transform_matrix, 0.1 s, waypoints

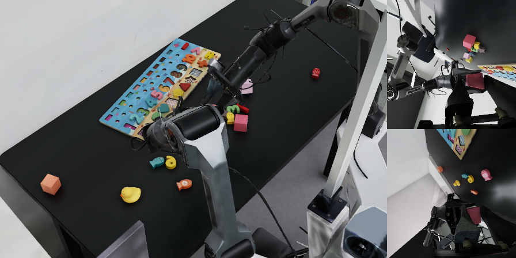R 308 -17 142, 11 89 -44, -58 -31 -76, 31. L 290 2 148, 0 -92 -38, 83 22 -52, 49. Camera -267 723 1117, 43 -50 -75, -77 -64 -1
right matrix: 0.808 -0.579 0.108 0.308 -0.338 -0.306 0.890 -0.017 -0.482 -0.756 -0.443 0.142; gripper: 0.031
left matrix: -0.565 0.825 0.001 0.290 0.315 0.217 -0.924 0.002 -0.763 -0.522 -0.382 0.148; gripper: 0.049

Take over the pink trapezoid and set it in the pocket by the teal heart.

right matrix: 0.807 -0.580 0.109 0.308 -0.340 -0.306 0.889 -0.017 -0.483 -0.755 -0.444 0.142; gripper: 0.000
left matrix: -0.563 0.826 0.016 0.294 0.319 0.235 -0.918 0.001 -0.762 -0.512 -0.395 0.146
